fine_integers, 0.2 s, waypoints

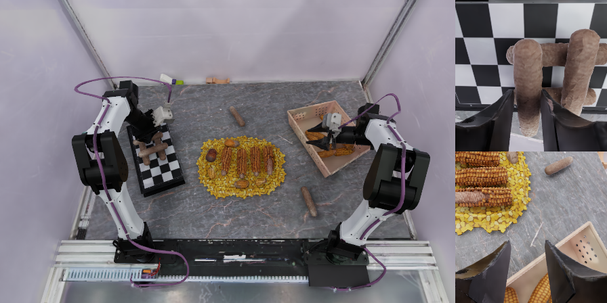R 362 -244 149, 28 91 -30, 93 -19 31, 37. L 397 336 93, 14 -26 -96, -93 -36 -4, 25. Camera -153 0 959, 49 4 -87, 1 -100 -4
36242,-24448,14900,-15098,-15566,-14232,3735,39736,33650,9275,24511,-16921,3978,2514

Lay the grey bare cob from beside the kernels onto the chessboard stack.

36240,-24432,14925,-15078,-15564,-14248,3815,39545,33734,9594,24490,-16622,4313,878
